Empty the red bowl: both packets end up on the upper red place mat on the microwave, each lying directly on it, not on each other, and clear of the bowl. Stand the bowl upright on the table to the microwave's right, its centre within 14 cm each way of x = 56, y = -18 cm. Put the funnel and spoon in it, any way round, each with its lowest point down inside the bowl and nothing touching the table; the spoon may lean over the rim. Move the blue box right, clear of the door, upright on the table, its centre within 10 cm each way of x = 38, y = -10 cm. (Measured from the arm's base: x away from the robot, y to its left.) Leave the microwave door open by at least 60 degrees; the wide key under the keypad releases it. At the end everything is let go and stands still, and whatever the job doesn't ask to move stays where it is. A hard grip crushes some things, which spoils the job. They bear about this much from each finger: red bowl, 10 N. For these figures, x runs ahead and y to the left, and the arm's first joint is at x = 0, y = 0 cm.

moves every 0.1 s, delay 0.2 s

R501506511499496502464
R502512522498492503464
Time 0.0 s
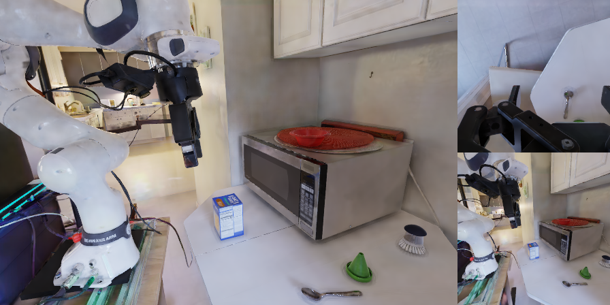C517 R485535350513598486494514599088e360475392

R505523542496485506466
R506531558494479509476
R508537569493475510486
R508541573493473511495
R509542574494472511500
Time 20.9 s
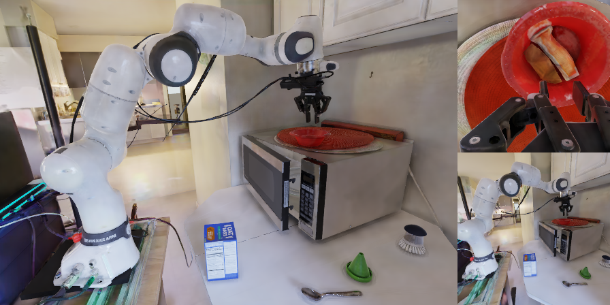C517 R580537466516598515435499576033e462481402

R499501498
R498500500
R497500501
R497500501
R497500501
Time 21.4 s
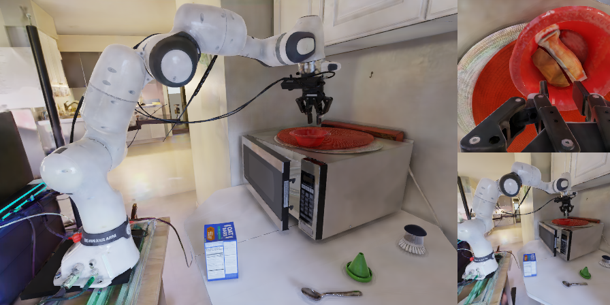C517 R581537464516598513436500577033e463481402

R498500501
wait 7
R501502500499495499500
R502505499498490498500
R505511500497479495500
R509515500496471493500
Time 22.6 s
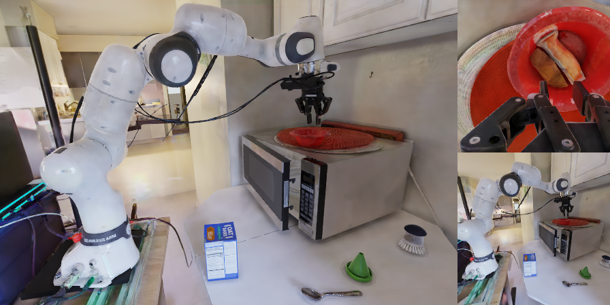C517 R580538464516598513435500576033e463481402

R512518500496465492500
R514519501496463491500
R514521503496465492500
R513524504497469492500
R511527505499478494500
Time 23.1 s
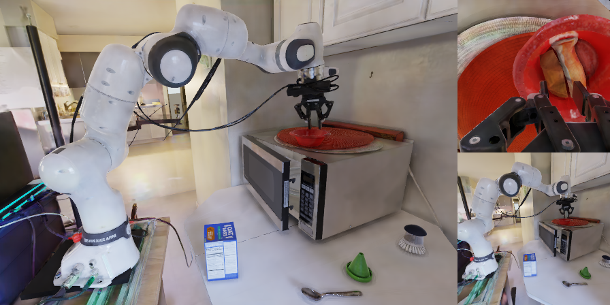C517 R582542463518598513414509550033e463481400

R508529505500486496500
R505525505501492499500
R504521505502495500500
R504514506504496505500
R504510506506496509500
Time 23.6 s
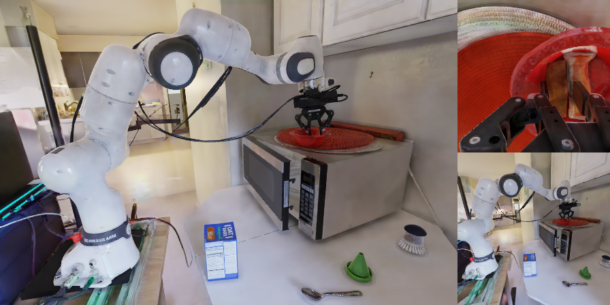C517 R582551463518597513406513531033e464482399

R503507506507497513500
R504504508509497515500
R506503510509497511500
R508502512508497507500
R508501513507497504500
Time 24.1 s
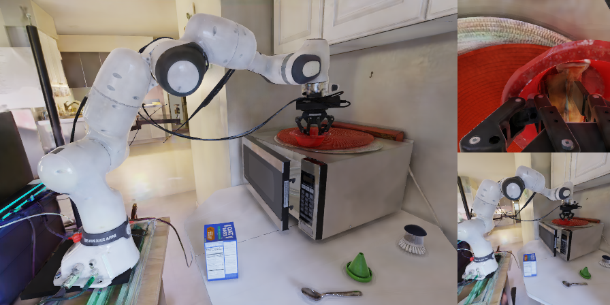C517 R581555462508599514405503531033e467485398

R506500513505497503500
R505500512505497502500
R505500512505497502500
R506500509504498501467
R506500505503499501467
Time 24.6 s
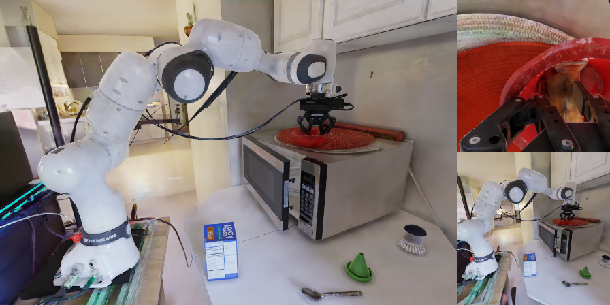C517 R581555463504598517405498530033e470488399

R506500501501499500470
R505501499500500499480
R503501498499500499485
R501501498499500499485
R500501498499500500485
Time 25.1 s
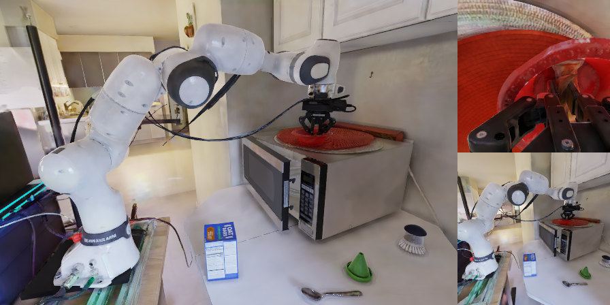C517 R582555466502598521404496528016e472491400

R500500498
R499500498
R499500498
R499500498
R499500498
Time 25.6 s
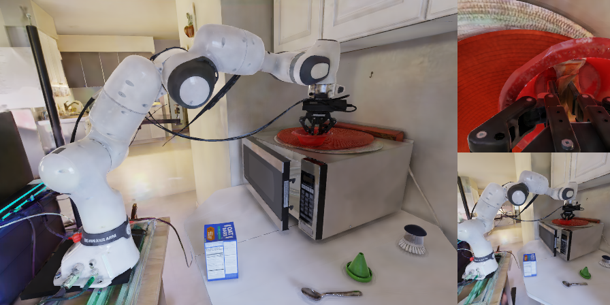C517 R583555466502598521404496528016e472491400

R499500498
R499500498
R499500498
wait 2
R499490499
R499480499
R500461500
R501444502
R507444513504504496490
R512452522507507494490
R521474538512514492490
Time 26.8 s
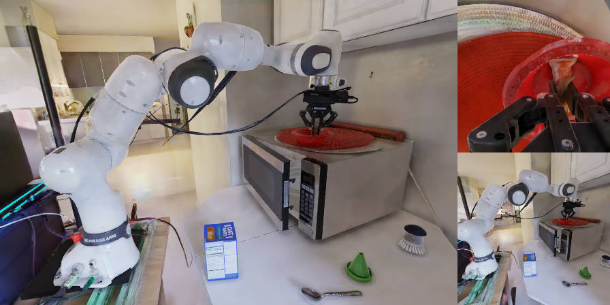C517 R582547464501598520404495528016e472492401

R528490550515520490490
R534500560518525488490
R535506564520527488490
R532510560519526489490
R528511554518524489490
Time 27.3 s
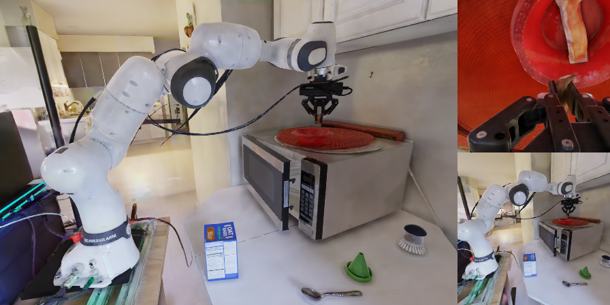C517 R591539478517593532410501544016e472492404

R519520537513517492490
R511529523509512495490
R505527510506507498490
R503521504504505498490
R501508503503504498490
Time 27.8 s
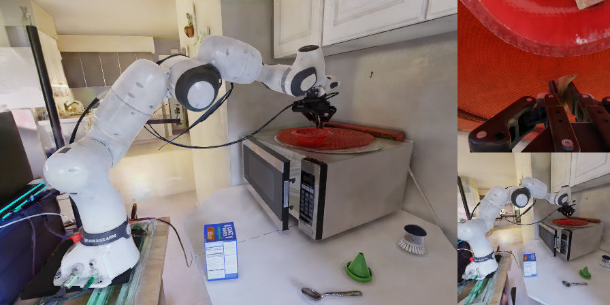C517 R599548494533585541421501562016e473495408

R500499504503504498490
R499493504503503499490
R499492504503503499490
R499492504503503499490
R499492504503503499490
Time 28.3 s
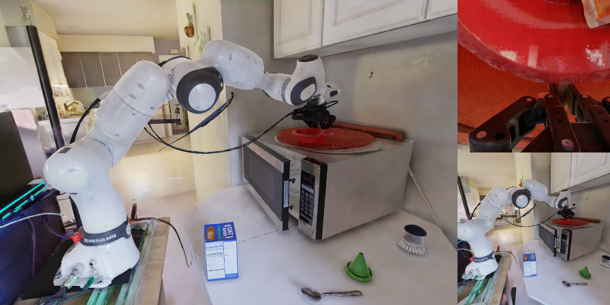C517 R600554494534584541422500563016e474496408

R498493503502502499490
R496495503
R496496501
R496498500
R498499498
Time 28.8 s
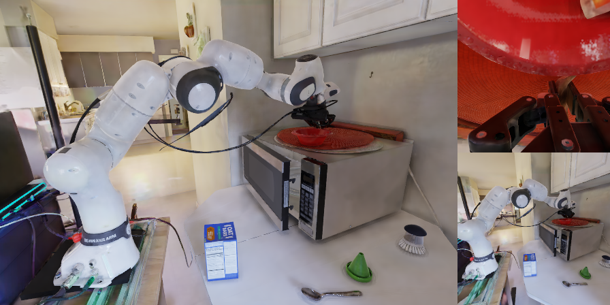C517 R600552495536583543424500565016e474495408

R499500498
R500501498
hold
hold
hold
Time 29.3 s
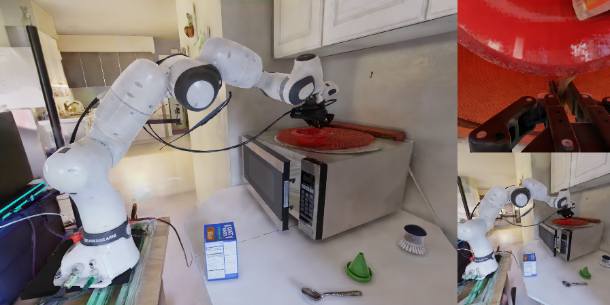C517 R599552495536583543424499565016e473494407

hold
hold
R501500500500500500525
R501500500500500500525
R501500500500500500525
R501500500500500500517
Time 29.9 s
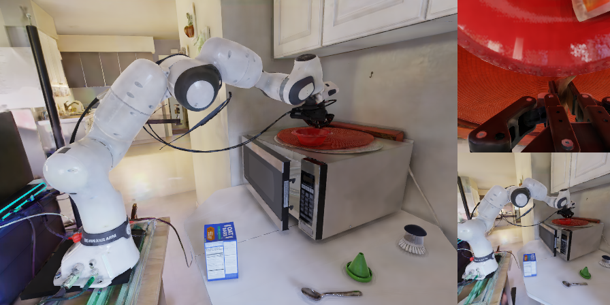C517 R599552495536583543424499565020e473494407

R501487500500500500508
R501475500
R499458496499498500500
R495447492497496502500
R483456478492489505500
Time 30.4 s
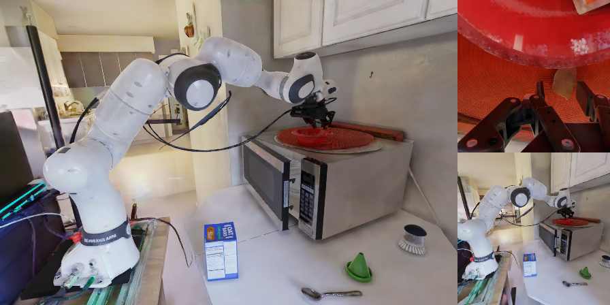C517 R599549495537583543424500565041e473493407

R474470467488482507500
R466487456484476509500
R462498450483473511500
R460502450483471511500
R459503452484471511500
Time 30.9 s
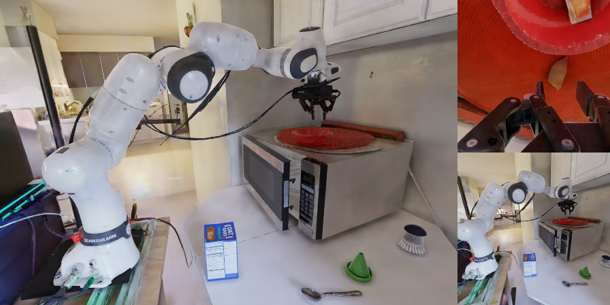C517 R592536484526590535415504553041e469489405

R465501462487475509500
R471499471490479508500
R482498484494485505500
R489497493497490503500
R495497499499494502500
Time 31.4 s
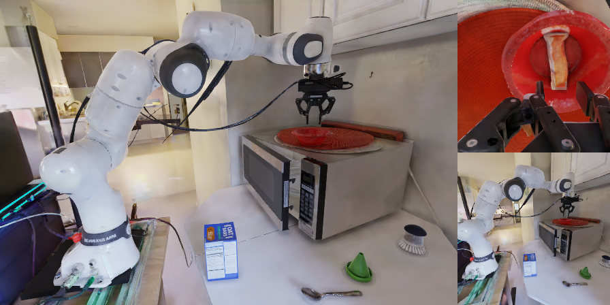C517 R581538467507597522404501527041e468486401

R496497500500495502500
R497496500500496501500
R498496501500496501500
R499496501500497501500
R500498502
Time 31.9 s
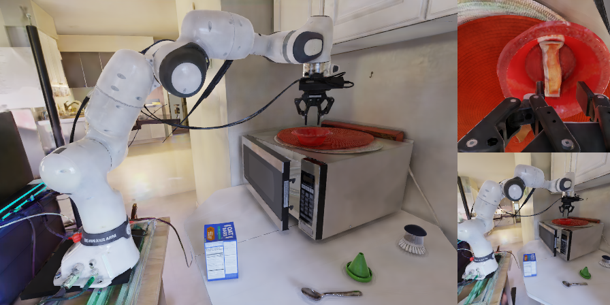C517 R579538466505598520402501522041e467486401

R501500503
R502502504
R502503503
R502503502
R502502500
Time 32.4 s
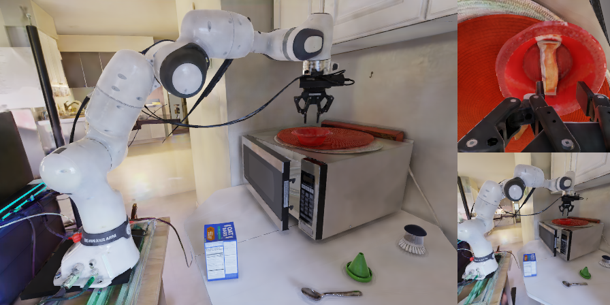C517 R578537466504598520402500519041e468486402

hold
hold
hold
hold
hold
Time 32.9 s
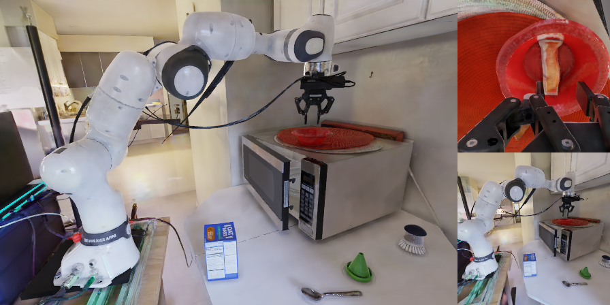C517 R579537467504598520402500520041e469487402

hold
R501512502502496500500
R503525504504492499500
R504537506505491499500
R504545506506492499500
R502543506505495500500
R499537504505498500500
R497527504504499499500
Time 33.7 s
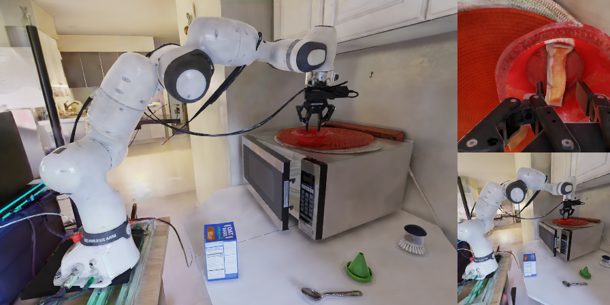C517 R580547467502598522401500511041e470489401

R496520504504500499500
R496511503503500499500
R496505502503501499500
R496501502503501499500
R497500501503501499500
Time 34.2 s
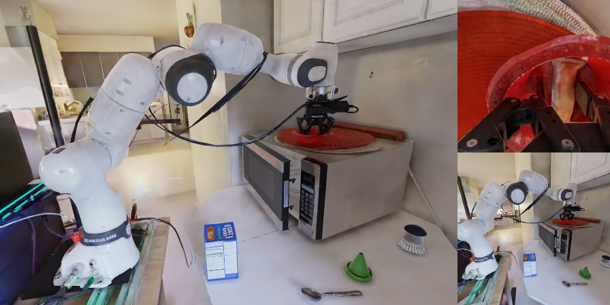C517 R581556468502597523400500509041e471490400

R496500501503501500500
R496500501503501500500
R495501500502501500460
R494501500501500500460
R494501500501500500462
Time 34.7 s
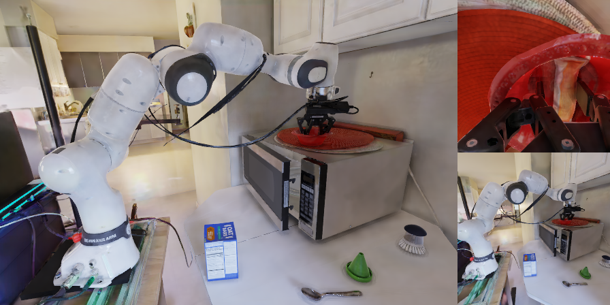C517 R582556468502597524400500510041e471490400

R495501501500499500472
R497500501500500500480
R499500501500500500481
R501500501500500500481
hold
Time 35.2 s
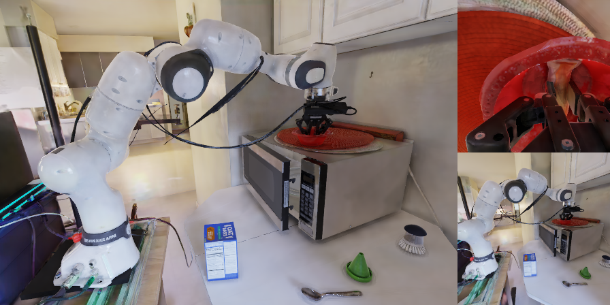C517 R580556468502597526400500510020e470488398

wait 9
R502490500
R502479500
R501460500
R498445501
R494449516501503501490
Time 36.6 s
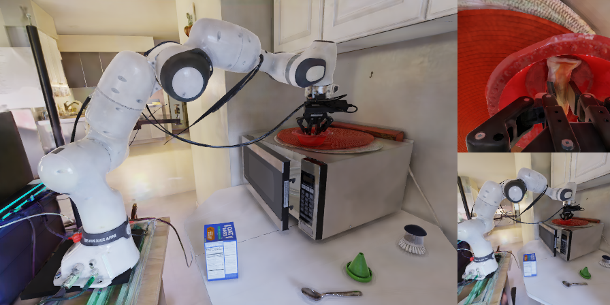C517 R581553468504597526401501510020e469488399

R492460530502507501490
R488480549503513502490
R485495561504518502490
R486503569505521501490
R489507571505522500490
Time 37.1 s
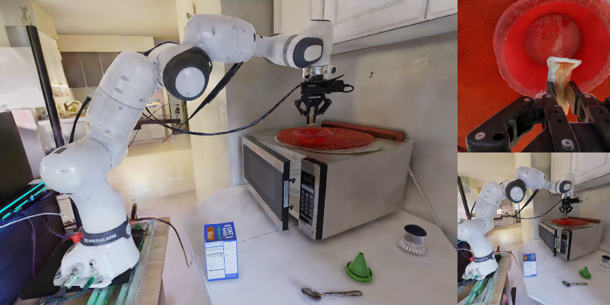C517 R580538476506596529401502516020e469488403

R490518561504520500490
R493527551503518500490
R497540529501513499490
R500550512500509499490
R502546499498506499490
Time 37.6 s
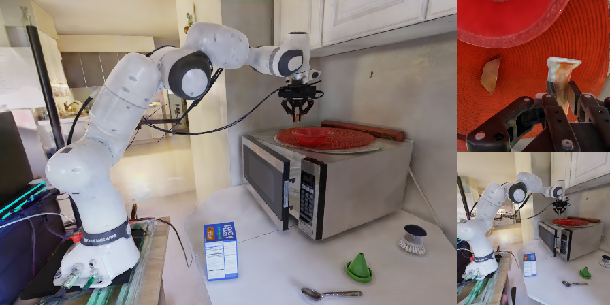C517 R574541502512593534407499537019e467488411

R501538494498504500490
R500522494498503499490
R499511496498503499490
R499504496498503499490
R498503496498503499490
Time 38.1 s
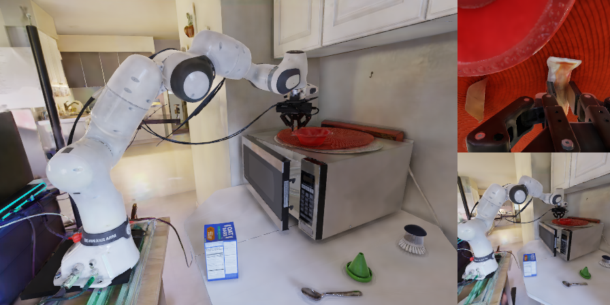C517 R575555504514593534409498541019e468490412

R498503496498502499490
R498503496498502499490
R498502496497502499490
R498501495498502499490
R498499496
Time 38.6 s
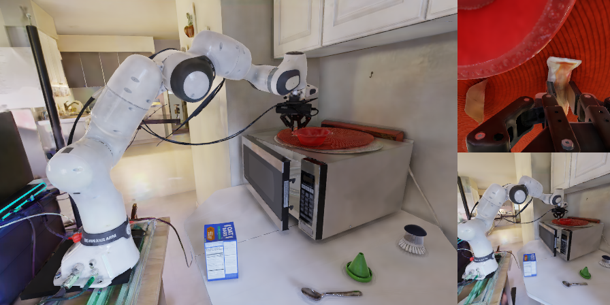C517 R575555504514593534409498542019e468489412

R498499497
R499499498
hold
hold
hold
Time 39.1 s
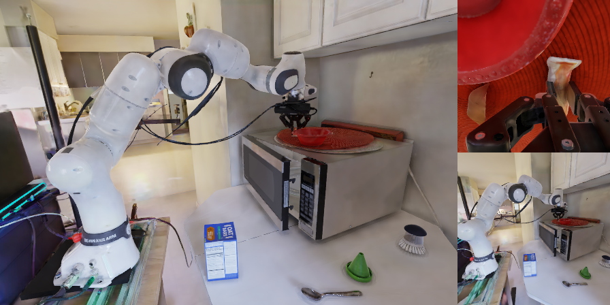C517 R575555503515593532410500543019e467488411

hold
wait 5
R501500501500500500517
R501500501500500500517
R501500501500500500517
R501500501500499500510
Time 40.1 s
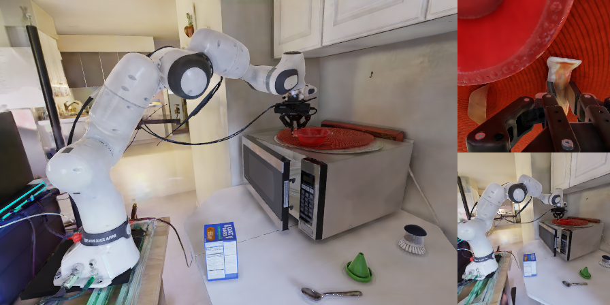C517 R575555503516593532410500543019e467488411

R501488501
R501475501
R500457498501501502494
R498444494502503504494
R496450482506510510495
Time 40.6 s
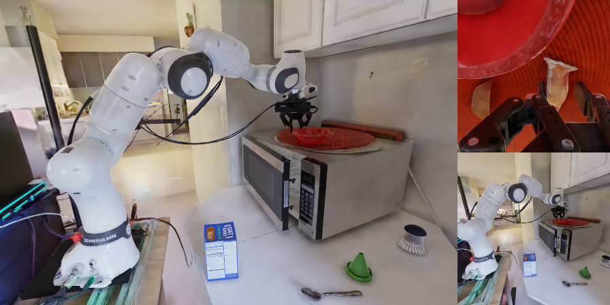C517 R576553503517593533410501544036e467488411

R495462472510516515500
R495478461514521519500
R496489453516524522500
R494494451516525523500
R490496451516526524500
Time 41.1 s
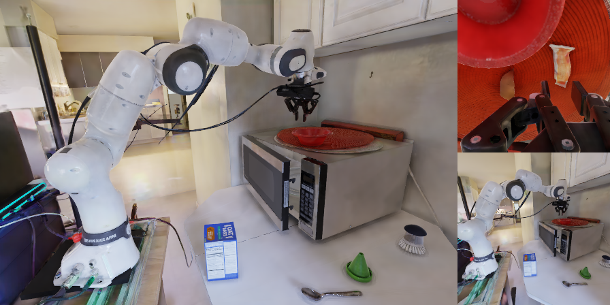C517 R578538494513591538420487558031e465485408

R487495454517526524500
R485493455517526523500
R485492455517526523500
R485491455517526523500
R486492455517526523500
